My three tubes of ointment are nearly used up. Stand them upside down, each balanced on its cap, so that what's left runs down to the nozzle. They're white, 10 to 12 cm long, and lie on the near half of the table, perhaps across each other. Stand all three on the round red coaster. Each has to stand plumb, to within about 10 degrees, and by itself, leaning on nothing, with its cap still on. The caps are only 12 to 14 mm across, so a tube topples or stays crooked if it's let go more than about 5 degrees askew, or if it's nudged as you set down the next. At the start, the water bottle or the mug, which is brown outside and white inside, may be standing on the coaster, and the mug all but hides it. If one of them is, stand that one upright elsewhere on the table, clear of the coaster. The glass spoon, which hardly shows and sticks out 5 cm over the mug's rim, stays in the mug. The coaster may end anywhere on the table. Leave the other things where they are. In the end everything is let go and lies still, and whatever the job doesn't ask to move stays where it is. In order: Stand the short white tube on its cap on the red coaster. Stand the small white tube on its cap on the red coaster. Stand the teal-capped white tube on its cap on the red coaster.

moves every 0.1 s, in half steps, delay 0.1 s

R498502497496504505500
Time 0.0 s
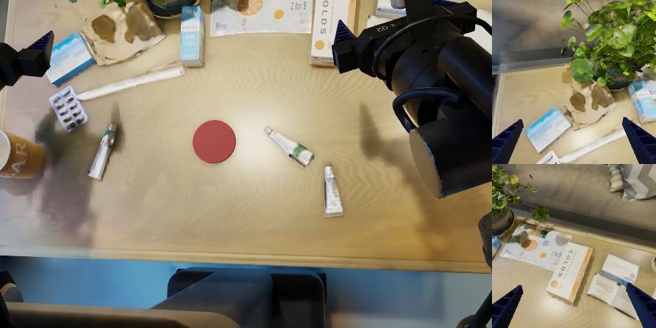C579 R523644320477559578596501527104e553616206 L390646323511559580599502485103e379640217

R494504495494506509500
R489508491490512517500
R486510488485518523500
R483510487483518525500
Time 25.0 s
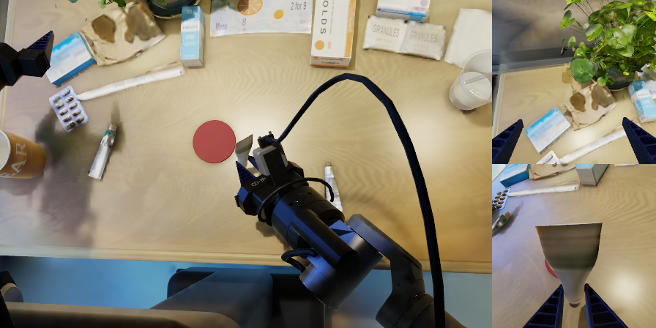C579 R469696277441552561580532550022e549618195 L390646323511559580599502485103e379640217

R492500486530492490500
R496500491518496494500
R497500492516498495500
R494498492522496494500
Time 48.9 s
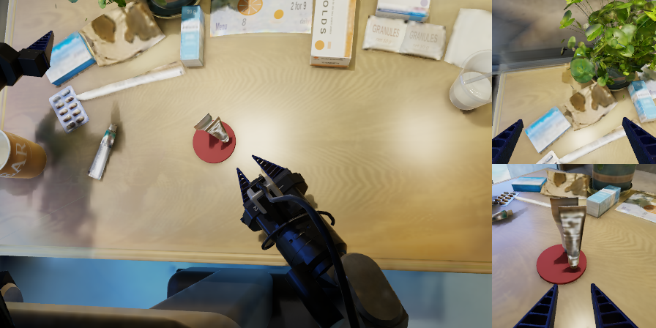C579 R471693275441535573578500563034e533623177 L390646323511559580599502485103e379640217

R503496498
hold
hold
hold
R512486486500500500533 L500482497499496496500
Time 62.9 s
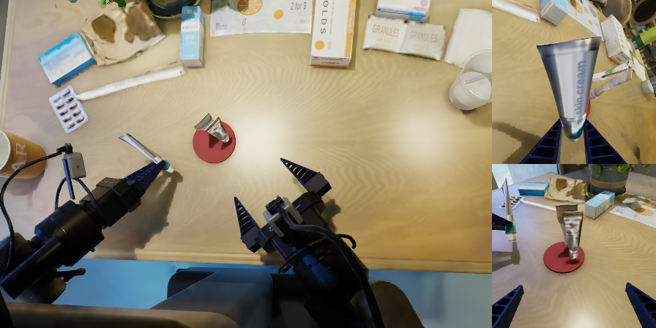C579 R477686268441535573578500563102e536614169 L432693277559542569569430484023e353625188

L514502492524514522500
L512502493524514522500
L512502496524514522500
L514502495524514522500
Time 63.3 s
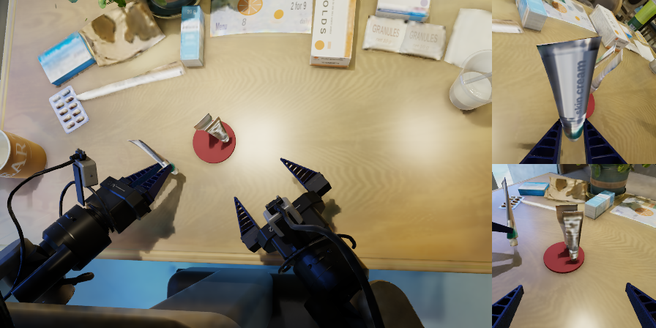C579 R477686268441535573578500563102e536614169 L435693276560540570577448464023e356627186

L511502495524514522500
L511502495524514522500
L511502495524514522500
L511502495523512521500
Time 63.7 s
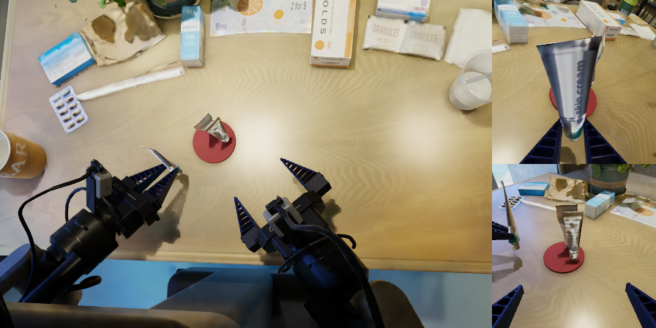C579 R477686268441535573578500563102e536614169 L437694275561537570579470447023e360628183

L506502498514506512500
L506502498514506512500
L508500497519510519500
L509502496515506514500
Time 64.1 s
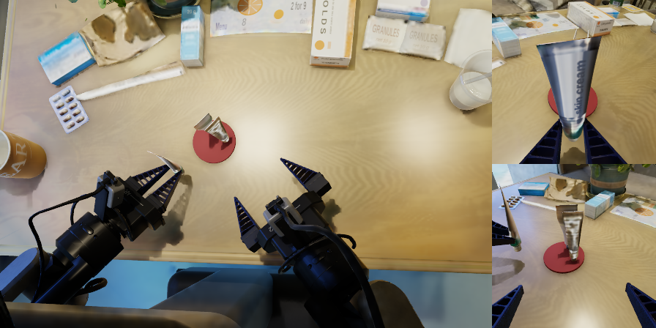C579 R477686268441535573578500563102e536614169 L439694274561536570577490437023e365629180

L506500498511504509500
L505502496510506510500e509502496
L502502499508504507500
hold
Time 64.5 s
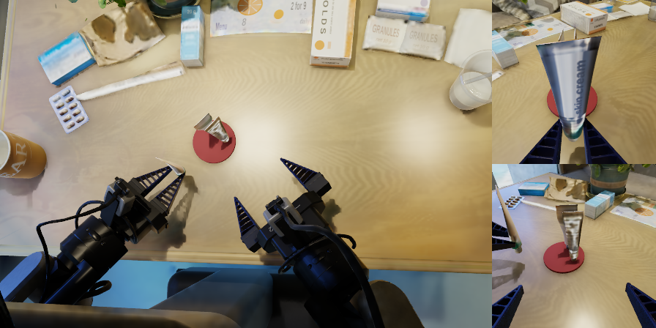C579 R477686268441535573578500563102e536614169 L440694273562534571575500434023e368629178

hold
hold
hold
L509502509
L516504515
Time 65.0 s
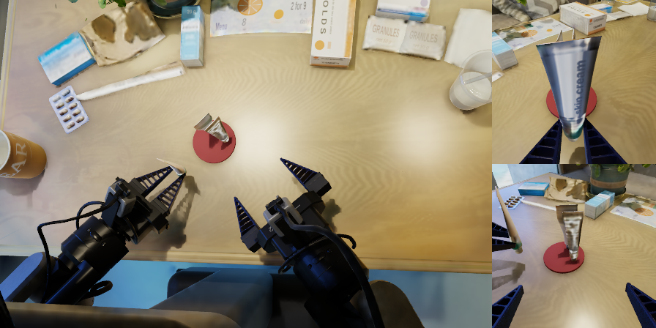C579 R477686268441535573578500563102e536614169 L441695274561534571576500435023e369630180

L534510527499500498500
L546516536
L546516536
L537520530499502498500
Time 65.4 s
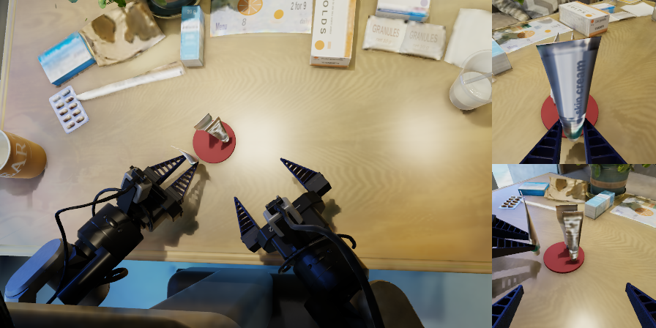C579 R477686268441535573578500563102e536614169 L447697280561534571576499435023e372633184

L523522518
L513520511
L504516505
L501508504
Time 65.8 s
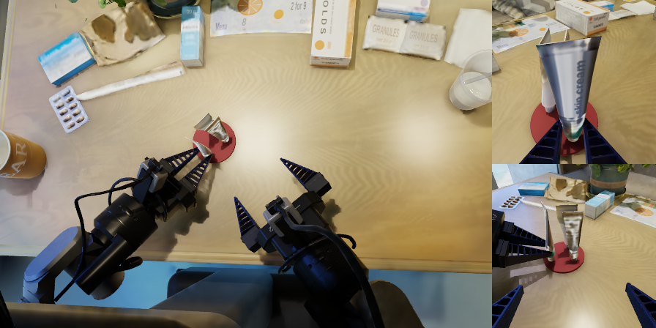C579 R477686268441535573578500563102e536614169 L451701283562534570575498434023e377636189

hold
hold
L500500500500500500516
L500500500500500500516
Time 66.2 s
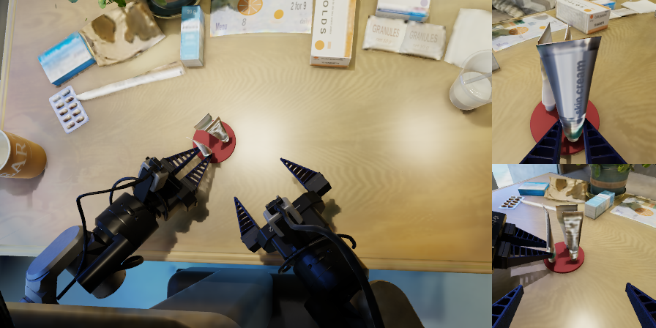C579 R477686268441535573578500563102e536614169 L451702283562534570575498434026e377637189

L500500500500500500510
hold
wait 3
L495498494
L488496487
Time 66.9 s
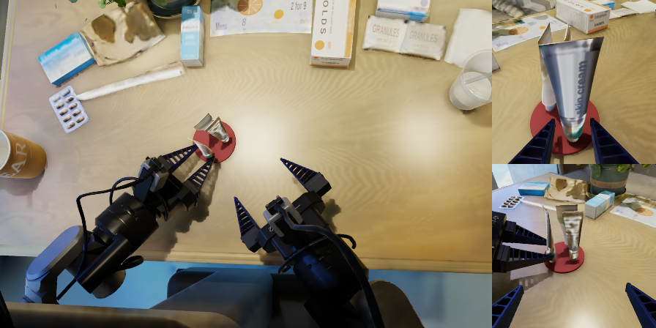C579 R477686268441535573578500563102e536614169 L451701283562534571575498434038e377636188

L473490470
L465484459
L460476452
L459468453
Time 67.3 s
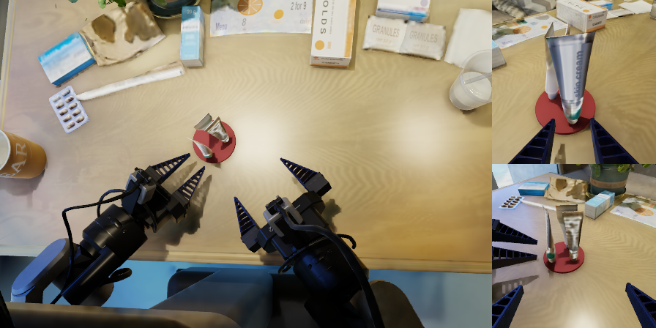C579 R477686268441535573578500563102e536614169 L445698276562534570575499434038e372632182

L466472460
L461458454499498498531
L452440444500498500531
L459442451500500500540
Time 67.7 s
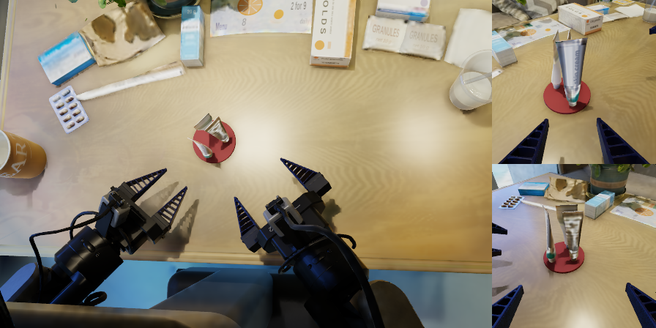C579 R477686268441535573578500563102e536614169 L438691267562534571576499435059e367625174

L472450466499500498537e463452470
L485472483499500498524
L497492492500500500508
hold
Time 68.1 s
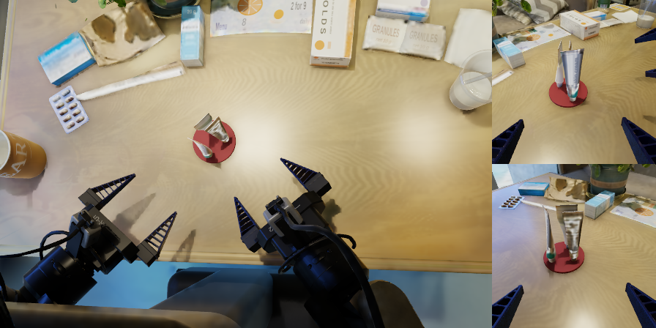C579 R477686268441535573578500563102e536614169 L433683262562534571576498435102e361617167

hold
hold
hold
hold
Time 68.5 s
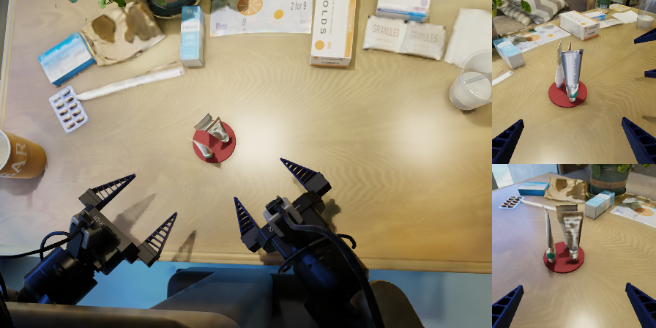C579 R477686268441535573578500563102e536614169 L433683261562534571576498435102e361616167

hold
hold
hold
hold
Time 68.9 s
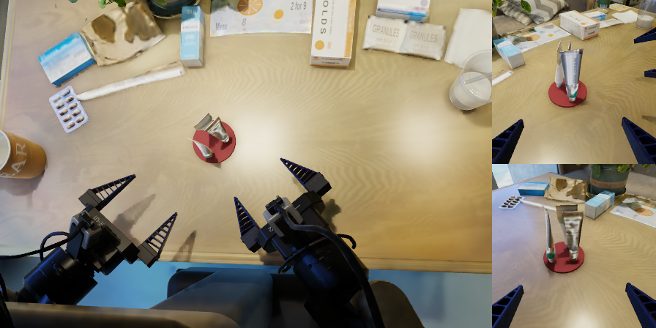C579 R477686268441535573578500563103e536614169 L433683261562534571576498435102e361616167

hold
hold
hold
hold
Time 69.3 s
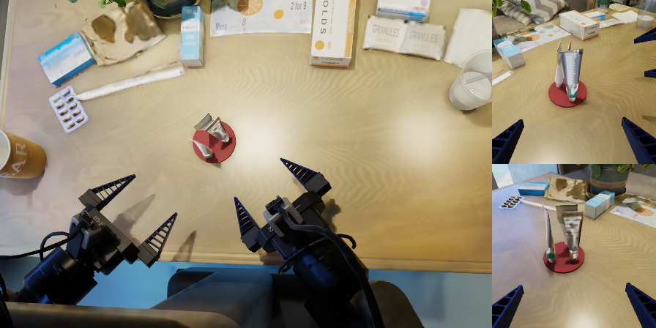C579 R477686268441535573578500563103e536614169 L433683261562534571576498435102e361616167

hold
hold
hold
hold
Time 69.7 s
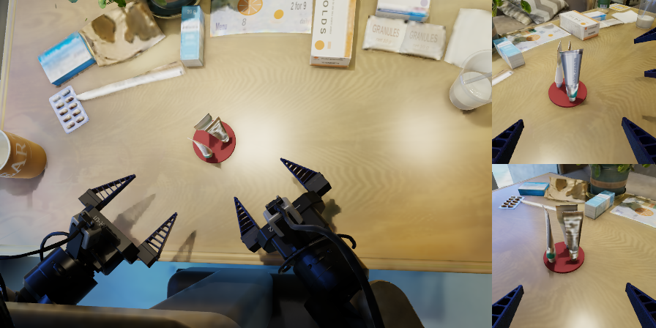C579 R477686268441535573578500563103e536614169 L433683261562534571576498435102e361616167

done
